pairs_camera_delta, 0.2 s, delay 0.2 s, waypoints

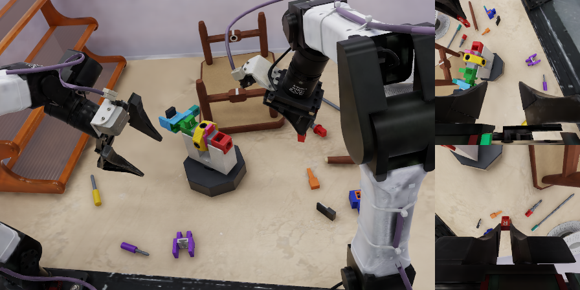R 164 -41 794, -15 56 81, 32 -75 58, 20. L -134 16 770, 88 46 15, -38 85 -38, 77. Camera 701, -16 -67 -73

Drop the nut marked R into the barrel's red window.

R: position x=-77 y=-27 z=-25 rotation rx=-0.8 ry=+7.2 rz=+5.9 grip=-13 | L: position x=+0 y=+0 z=+0 rotation rx=-0.3 ry=+0.2 rz=+0.1 grip=+1
